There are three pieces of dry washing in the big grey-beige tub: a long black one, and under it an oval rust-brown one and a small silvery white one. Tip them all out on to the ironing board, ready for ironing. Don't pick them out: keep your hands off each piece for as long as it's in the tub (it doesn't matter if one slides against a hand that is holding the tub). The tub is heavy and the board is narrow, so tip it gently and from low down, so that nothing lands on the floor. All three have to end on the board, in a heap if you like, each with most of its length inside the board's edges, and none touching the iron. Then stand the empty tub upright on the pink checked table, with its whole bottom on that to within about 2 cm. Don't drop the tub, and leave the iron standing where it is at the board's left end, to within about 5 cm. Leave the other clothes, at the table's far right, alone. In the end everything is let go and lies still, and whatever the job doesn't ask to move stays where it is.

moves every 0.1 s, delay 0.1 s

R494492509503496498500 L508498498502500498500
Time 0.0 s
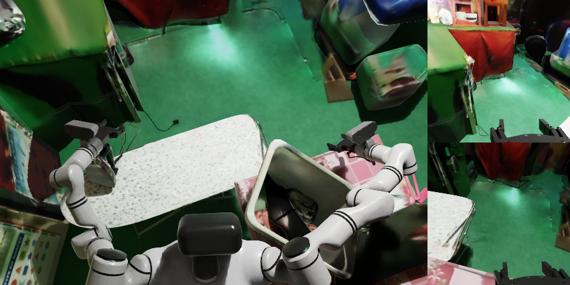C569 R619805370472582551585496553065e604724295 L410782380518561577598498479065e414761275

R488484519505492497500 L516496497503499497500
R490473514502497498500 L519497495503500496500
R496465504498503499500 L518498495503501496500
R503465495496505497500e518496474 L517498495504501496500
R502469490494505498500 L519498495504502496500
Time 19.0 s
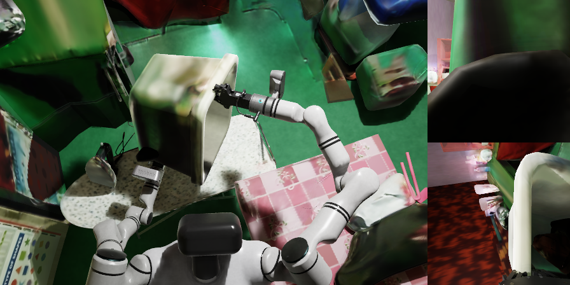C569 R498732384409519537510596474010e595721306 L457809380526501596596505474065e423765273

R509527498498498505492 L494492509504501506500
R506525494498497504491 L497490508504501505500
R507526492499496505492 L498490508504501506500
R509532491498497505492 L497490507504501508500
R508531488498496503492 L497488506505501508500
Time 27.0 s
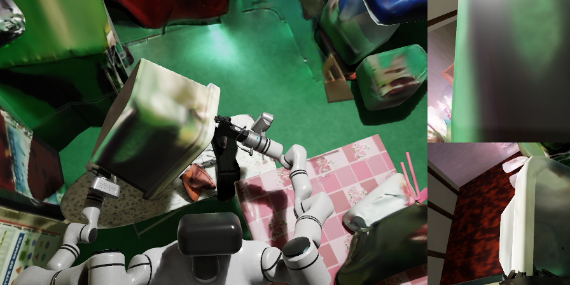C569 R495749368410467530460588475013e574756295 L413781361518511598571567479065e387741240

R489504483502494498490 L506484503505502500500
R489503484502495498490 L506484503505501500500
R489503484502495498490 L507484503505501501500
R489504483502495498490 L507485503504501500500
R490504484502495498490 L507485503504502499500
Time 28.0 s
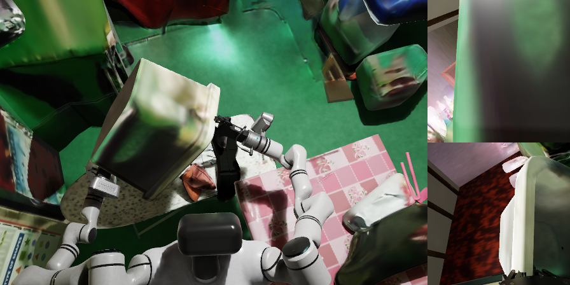C569 R495749368410468530460588475013e574756295 L413781362518511598571567479065e387740240

R489504483502495498490 L507484503504502500500
R489504483502495498490 L507484502504502500500
R489504484502494498490 L507485503504502500500
R489505484501494498490 L507485503504501500500
R489503484502495498490 L507485503505501500500
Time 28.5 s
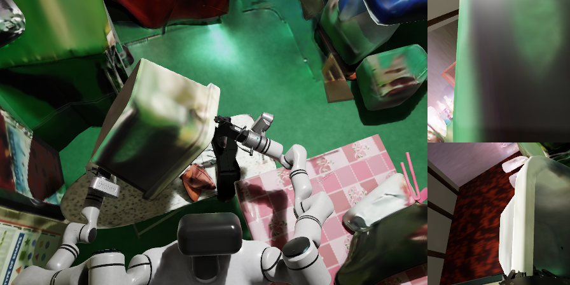C569 R495749368410468530460588475013e574755295 L413781361518511598571567479065e387740240

R489503483502495498490 L507485503505502499500
R489504483502495498490 L507485502504502500500
R489504483502495498490 L507485503504502501500
R489504483502495498490 L507485503504502500500
R489504484502495498490 L507485503505502500500
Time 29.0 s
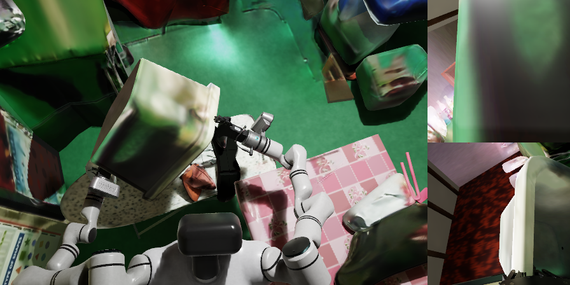C569 R495749368410468530460588475013e575756295 L413781362518511598571567479065e387740240

R489505484502494498490 L507485503505502500500
R489505484502494498490 L507485503505501500500
R489503483502495498490 L506484503505501500500
R489503483502495498490 L507483503504501500500
R489504483502495498490 L507484503504502500500
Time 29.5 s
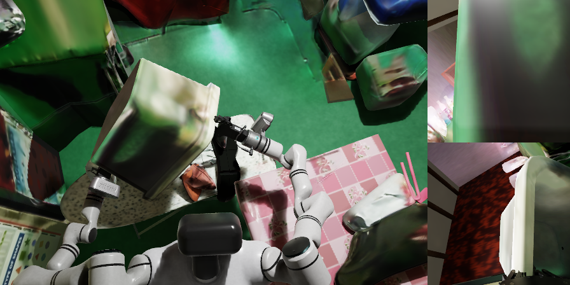C569 R495749368410468530460588475012e574755295 L413781362518511598571567480065e387741240

R489504483502495498490 L507484503505502500500
R489504483502495498490 L506484503505502501500
R489505484502494498490 L507485503505502500500
R489505484502494498490 L507485503505501500500
R489503483502495498490 L506484503505501500500
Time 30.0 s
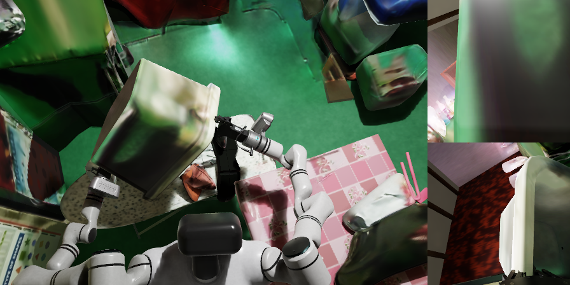C569 R495750368410468530460588474013e574755295 L413781361518511598571567479065e387740241

R489503483502495498490 L507483503505501500500
R489504483502495498490 L507484503504502500500
R489504484502495498490 L507484503504502499500
R489504484502495498490 L507484503505502500500
R490505484501495498490 L507484503505502500500
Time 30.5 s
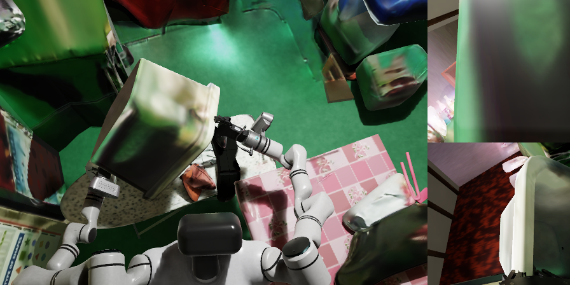C569 R495749368410468530460588475012e575755295 L413781362518511598571567479065e387740240

R490505484501495498490 L507484503504502500500
R489505484502495498490 L507485503504501500500
R489505483502495498490 L507485503505501500500
R489504483502495498490 L507484503505501500500
R489504483502494498490 L506484503505502500500
